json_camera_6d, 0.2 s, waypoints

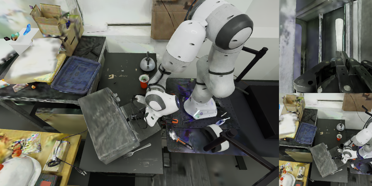R -65 169 899, -75 36 56, 63 10 77, 8. Camera 950, 0 -56 -83
{"arm": {"position": [-0.065, 0.169, 0.899], "rotation": [-0.224, -0.927, 0.300, 0.628, 0.098, 0.772], "gripper": 0.008}}

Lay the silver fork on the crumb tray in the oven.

{"arm": {"position": [-0.067, 0.171, 0.900], "rotation": [-0.224, -0.927, 0.300, 0.629, 0.098, 0.771], "gripper": 0.000}}
